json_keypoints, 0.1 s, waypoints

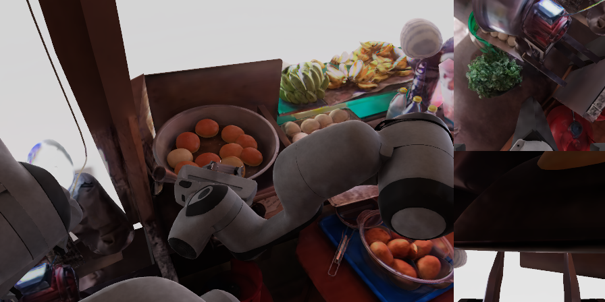R 486 138 245, 86 -50 -9, 50 87 0, 56. L 154 512 408, 0 -1 -100, 75 -66 0, 78. Camera -242 279 983, 72 -15 -67, -20 -98 0
{"right": {"points": [382.4, 197.0, 255.9, 467.1, 104.6, 244.6, 504.9, 170.4, 244.6]}, "left": {"points": [154.0, 512.7, 527.6, 190.9, 479.7, 407.8, 117.3, 544.3, 407.4]}}

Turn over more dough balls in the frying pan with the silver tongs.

{"right": {"points": [380.0, 193.4, 254.5, 464.2, 100.3, 244.6, 502.6, 166.5, 244.5]}, "left": {"points": [154.0, 512.7, 527.6, 191.0, 479.8, 407.8, 117.2, 544.3, 407.4]}}
